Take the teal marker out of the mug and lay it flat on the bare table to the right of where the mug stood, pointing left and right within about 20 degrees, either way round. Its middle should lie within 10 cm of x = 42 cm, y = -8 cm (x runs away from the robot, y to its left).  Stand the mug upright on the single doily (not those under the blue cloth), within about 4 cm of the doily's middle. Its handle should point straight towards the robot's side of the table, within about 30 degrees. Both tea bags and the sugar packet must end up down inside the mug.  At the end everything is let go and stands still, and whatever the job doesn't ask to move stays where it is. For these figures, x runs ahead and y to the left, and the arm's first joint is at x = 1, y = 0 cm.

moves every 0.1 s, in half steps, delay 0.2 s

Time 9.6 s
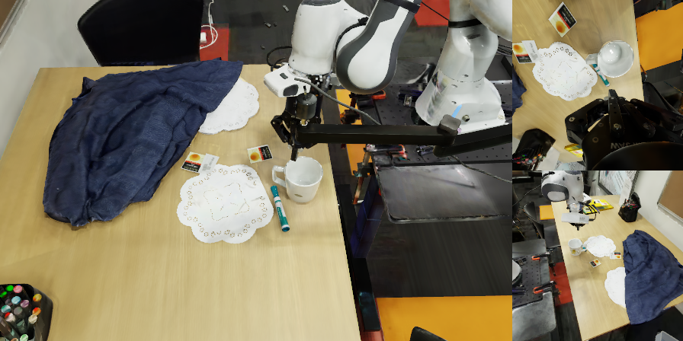C552 R517698416491597476594500467000e594550457

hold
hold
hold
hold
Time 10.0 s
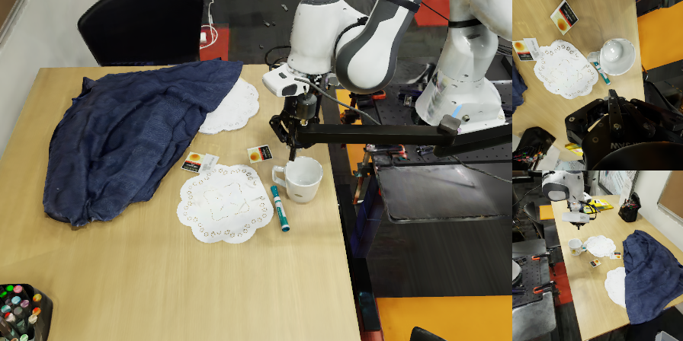C552 R516698415491597476595501467000e594550457

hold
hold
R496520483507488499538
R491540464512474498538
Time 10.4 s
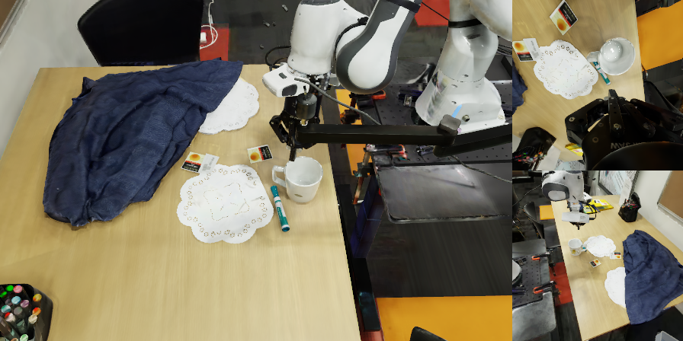C552 R516698415491597476594501467000e593550457

R485562447517466496536
R482578437517462494526
R480590438518460492518
R477596444520458493509
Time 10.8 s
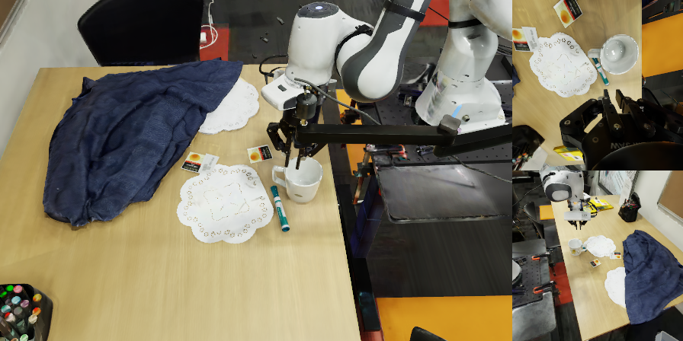C552 R516701411493598481598503480025e589552455

R477598454520460493500
R478592463518466492500
R481582473516472493500
R483570483513476494500
